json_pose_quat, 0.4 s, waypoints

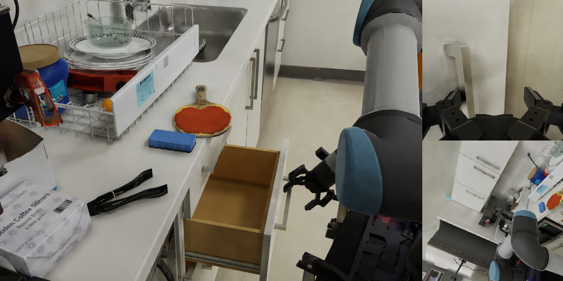R 391 -448 -305, 55 30 -78, -75 -22 -62, 85. Camera 111 563 556, 42 -73 -54, -87 -50 0
{"arm": {"position": [0.391, -0.448, -0.305], "rotation": [0.301, -0.767, 0.548, -0.146], "gripper": 0.085}}

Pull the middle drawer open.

{"arm": {"position": [0.361, -0.458, -0.304], "rotation": [0.299, -0.767, 0.548, -0.145]}}
